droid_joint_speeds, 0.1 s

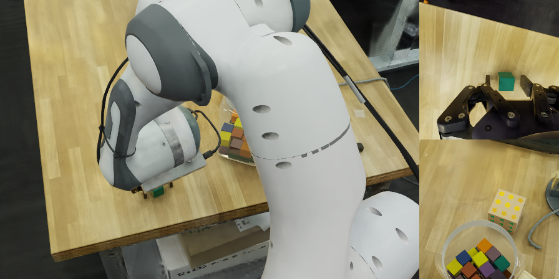R joints 9 34 -2 -135 6 170 2, 483 49 17, 0 0 -100, 3 100 0, 57. Camera -168 282 1042, 54 -31 -78, -49 -87 0

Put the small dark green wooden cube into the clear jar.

[0.00, 0.00, 0.00, 0.00, 0.00, 0.00, 0.00, 0.34]
